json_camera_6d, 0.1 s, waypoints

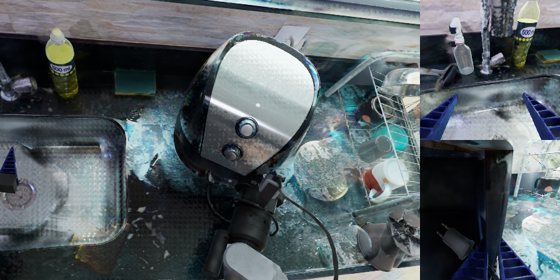R 150 54 925, 32 -79 52, 91 42 7, 15. L -451 15 720, -2 -78 63, 97 14 21, 103. Camera 866, 26 -37 -89
{"right": {"position": [0.150, 0.054, 0.925], "rotation": [0.275, -0.452, -0.848, 0.905, 0.419, 0.071], "gripper": 0.015}, "left": {"position": [-0.451, 0.015, 0.720], "rotation": [0.254, -0.615, -0.746, 0.967, 0.142, 0.211], "gripper": 0.103}}

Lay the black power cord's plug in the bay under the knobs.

{"right": {"position": [0.145, 0.039, 0.923], "rotation": [0.273, -0.438, -0.857, 0.920, 0.379, 0.099], "gripper": 0.001}, "left": {"position": [-0.451, 0.015, 0.720], "rotation": [0.254, -0.615, -0.746, 0.967, 0.142, 0.211], "gripper": 0.103}}
